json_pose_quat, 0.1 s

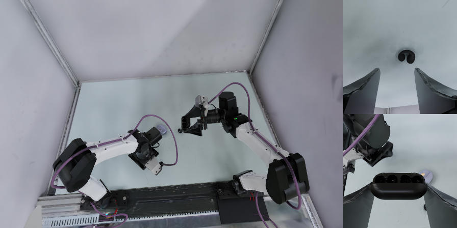R 247 -79 231, 9 98 -18, 100 -10 -1, 68. L 203 148 42, 11 4 -99, -71 70 -5, 49. Camera -186 2 956, 56 -3 -83, -7 -100 -2
{"right": {"position": [0.247, -0.079, 0.231], "rotation": [0.433, -0.571, -0.515, -0.471], "gripper": 0.068}, "left": {"position": [0.203, 0.148, 0.042], "rotation": [0.060, -0.385, 0.921, -0.002], "gripper": 0.049}}

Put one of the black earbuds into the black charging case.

{"right": {"position": [0.246, -0.079, 0.231], "rotation": [0.433, -0.572, -0.514, -0.470], "gripper": 0.027}, "left": {"position": [0.195, 0.160, 0.034], "rotation": [0.061, -0.387, 0.919, 0.034], "gripper": 0.048}}
